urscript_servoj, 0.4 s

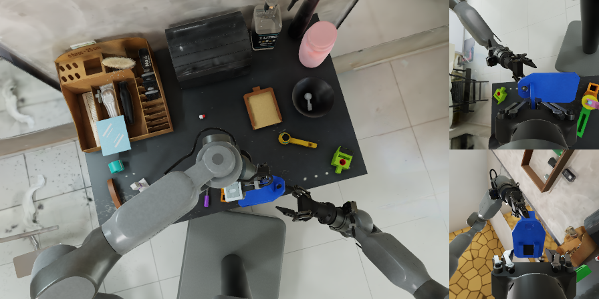R joints 28 27 -103 100 122 27 -69, 416 -55 179, 15 93 33, 87 4 -50, 70. L joints 105 61 -85 -89 -46 -30 60, 458 -6 255, -6 -50 -87, -32 83 -46, 8. Camera 421 114 1150, 12 1 -99, 14 -99 1
servoj([0.4972, 0.4634, -1.7989, 1.7399, 2.1327, 0.4640, -1.2043]) # right
rq_move(56) # right
servoj([1.8335, 1.0677, -1.4821, -1.5611, -0.7971, -0.5303, 1.0541]) # left
rq_move(232) # left

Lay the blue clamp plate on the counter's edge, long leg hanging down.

servoj([0.4507, 0.4650, -1.7622, 1.7483, 2.1370, 0.4668, -1.1998]) # right
rq_move(255) # left
